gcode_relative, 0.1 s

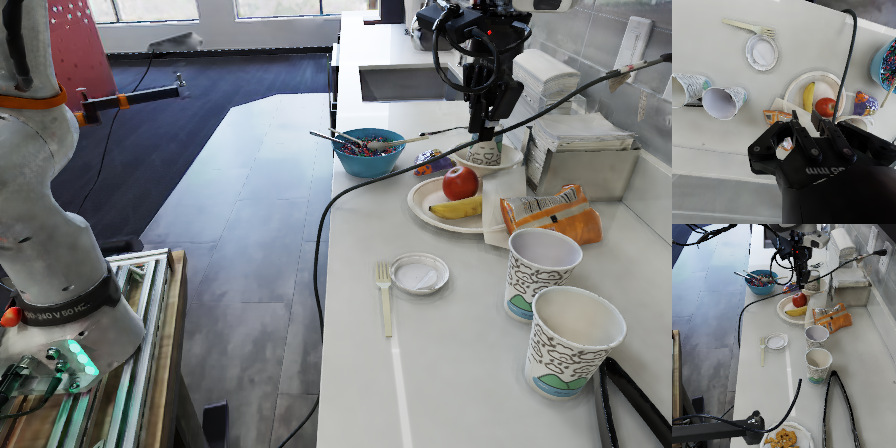R 649 18 202, -1 1 -100, 5 100 1, 32. Camera 292 -540 446, 17 82 -55, 97 -23 -4

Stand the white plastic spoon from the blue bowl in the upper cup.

G91 G1 X0.1 Y14.4 Z0.5 A-0.2 B0.4 C-1.3 S32.3
